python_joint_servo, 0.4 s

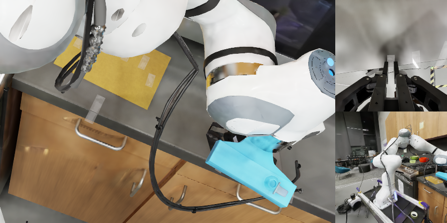R joints 20 49 -74 -132 66 125 -64, 282 -410 164, 0 1 -100, -57 -82 0, 13. Camera 3 2 1008, 39 -33 -86, -13 -95 30
arm.servo_j([0.354, 0.859, -1.296, -2.309, 1.159, 2.181, -1.123])
arm.gripper.move(0.013)

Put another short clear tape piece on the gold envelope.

arm.servo_j([0.446, 0.854, -1.366, -2.284, 1.110, 2.129, -1.035])
arm.gripper.move(0.000)
